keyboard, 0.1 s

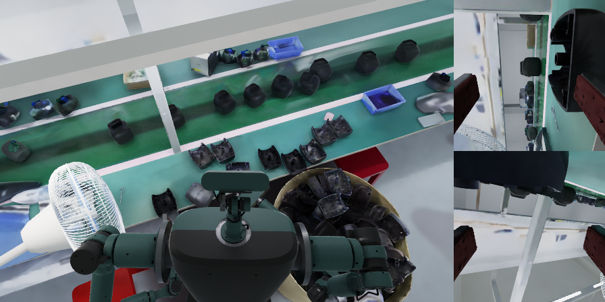R 47 1218 475, -71 9 69, -66 23 -71, 70. L -264 1211 289, -24 5 97, 3 100 -5, 62. Camera 1305, 0 89 46, 100 0 0

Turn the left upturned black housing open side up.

R> a1 s2 e1 x1
